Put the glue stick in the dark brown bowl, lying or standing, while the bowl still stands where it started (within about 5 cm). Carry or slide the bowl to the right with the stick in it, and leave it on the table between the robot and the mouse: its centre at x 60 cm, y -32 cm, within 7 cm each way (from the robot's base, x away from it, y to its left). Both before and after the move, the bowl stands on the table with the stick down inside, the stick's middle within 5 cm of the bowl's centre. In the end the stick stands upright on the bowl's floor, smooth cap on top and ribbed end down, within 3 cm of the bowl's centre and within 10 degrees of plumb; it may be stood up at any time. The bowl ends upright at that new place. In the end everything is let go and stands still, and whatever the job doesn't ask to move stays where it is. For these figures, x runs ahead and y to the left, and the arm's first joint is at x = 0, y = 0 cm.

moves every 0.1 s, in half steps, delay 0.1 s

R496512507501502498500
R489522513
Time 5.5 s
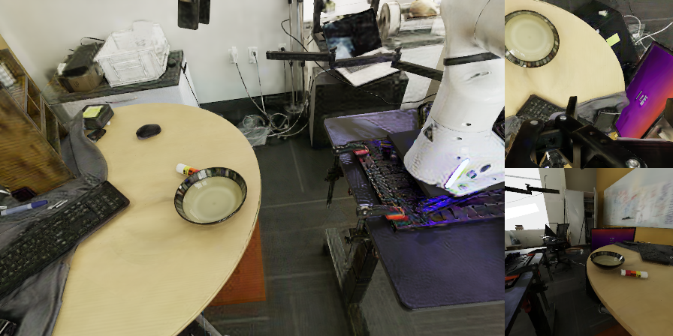C544 R476529346475594475502475403089e612464377

R473554537504508491500
R458582557504512486500
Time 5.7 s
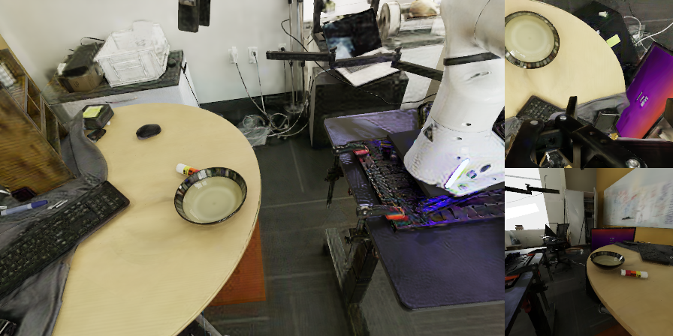C544 R476530346476594475502475403089e611463377

R438614584507518481500
R423632598509520479500
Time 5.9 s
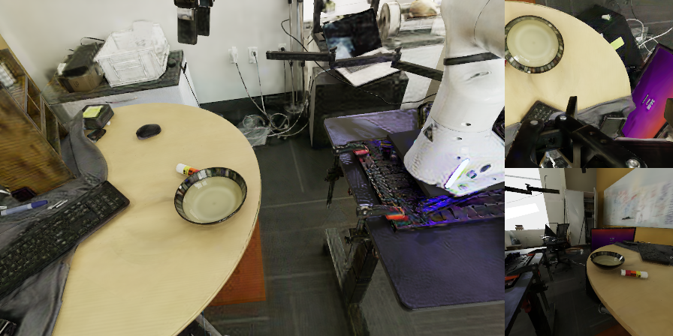C544 R474536350478595477498476403089e607463377

R414640607510520476500
R406640609510520475500
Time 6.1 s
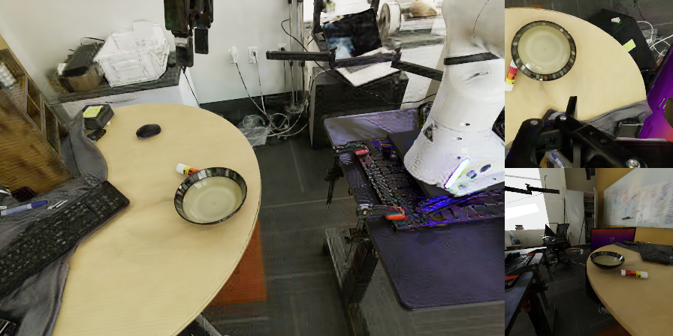C544 R471543355481596478494477403089e602462376

R400636611510520475500
R396634612510520475500
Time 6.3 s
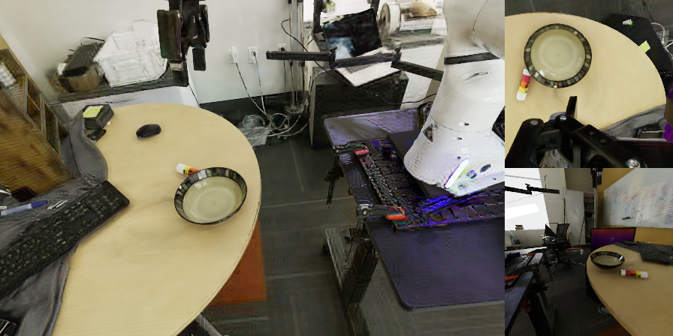C544 R464556364488598481486480403089e589462376

R396634610510518475500
R396636610509518473500
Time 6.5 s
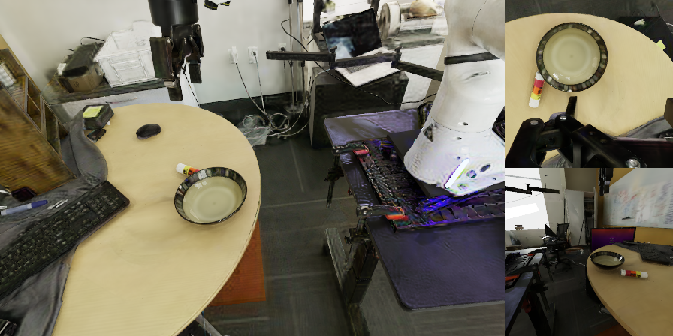C544 R458566372493598483480482404089e577464376

R398636609507518473500
R400638609507518471500
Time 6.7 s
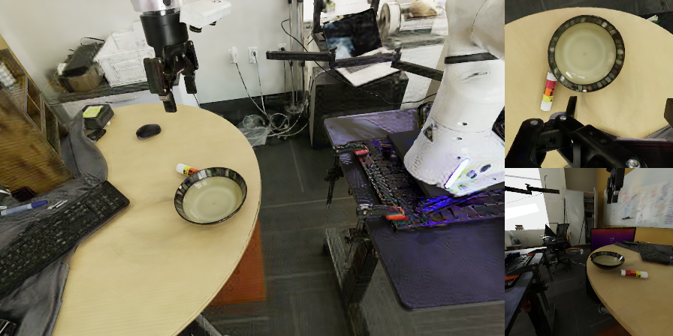C544 R454574378497599485476484404089e568467376

R403640608504518470500
R405642605504520470500
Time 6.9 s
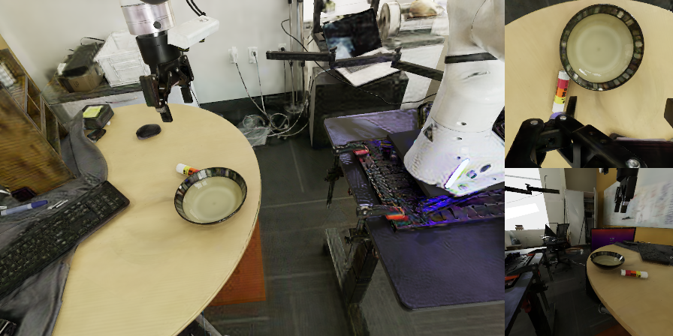C544 R447584386502599486471487405089e556472378

R409646600504520468500
R410652596502520468500
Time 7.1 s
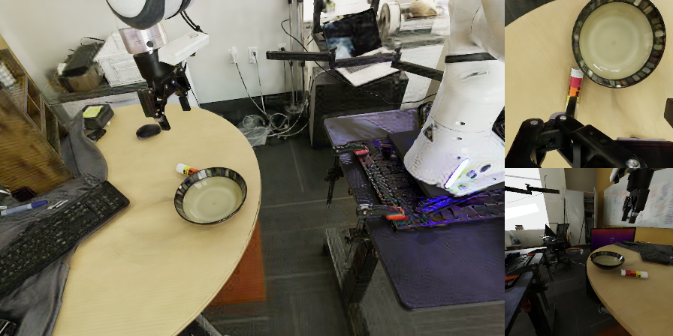C544 R441597395510599487465491407089e541483381

R417654583500518471500
R423658575499518473500
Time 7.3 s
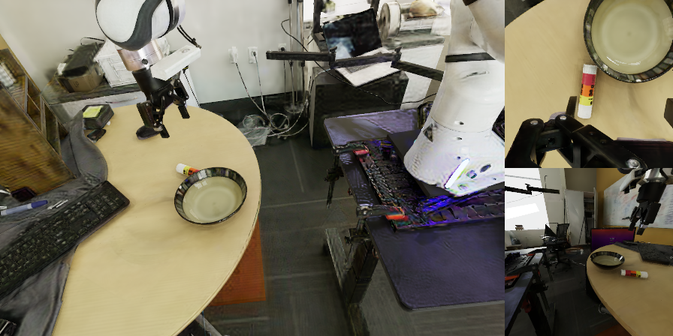C544 R436608402517598487460495408089e531494383

R440646554500516477500
R452632536498514480500
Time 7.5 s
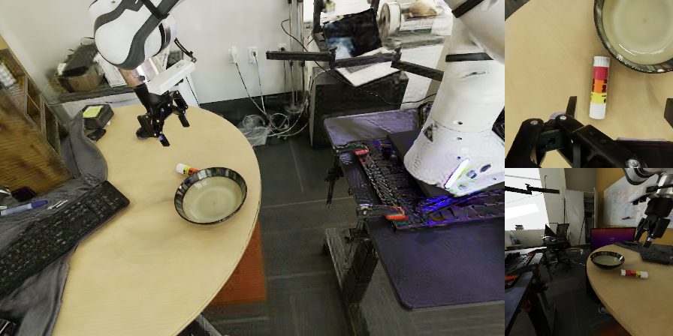C544 R433617407522597487458497409089e525503386

R466596518498510486500
R472566506497508490500
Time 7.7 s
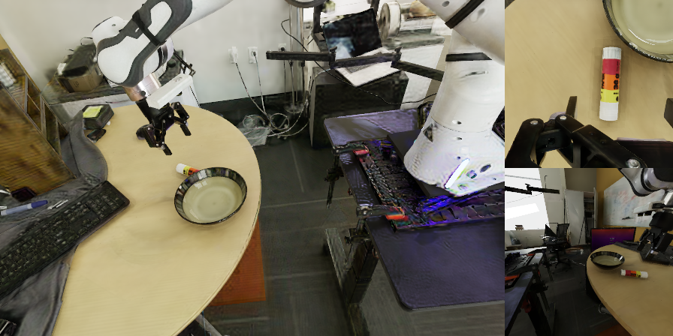C544 R431628411527595486455500411089e519517389

R479532500498508494500
R484508496497506497500
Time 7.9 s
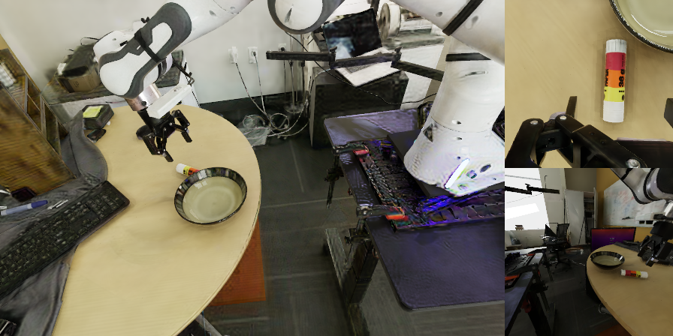C544 R429636412530594486454501411089e517527390

R489496497498506499500
R493492498498506499500
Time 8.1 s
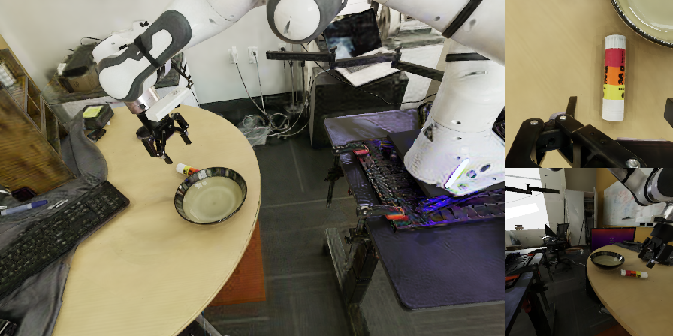C544 R428637412530594486454502411089e516530390

R497494497498506499500
R499496498498506499500
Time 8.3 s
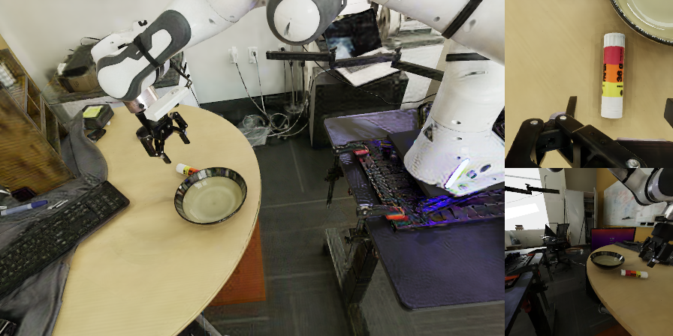C544 R427637412530595486454502411089e516530391

hold
hold
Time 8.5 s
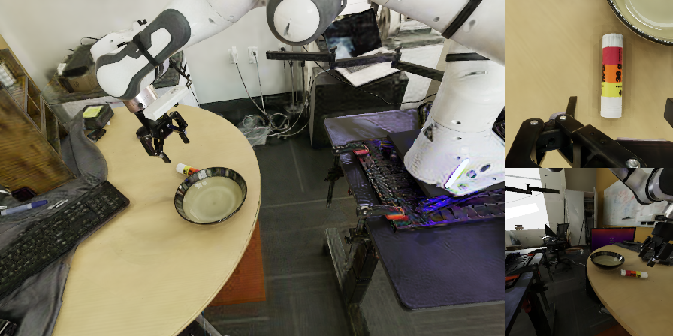C544 R427636412530594485452501412089e516531391

hold
hold
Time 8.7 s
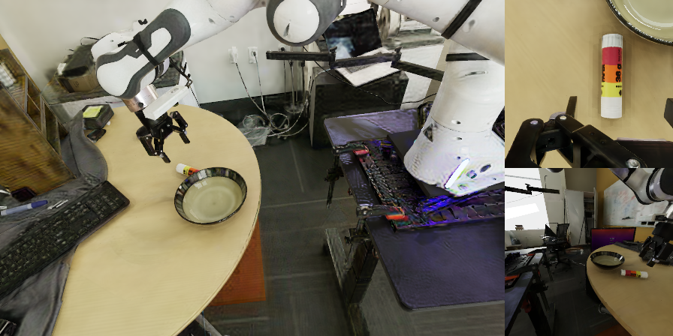C544 R427636412530594485452501412089e516531391

hold
hold
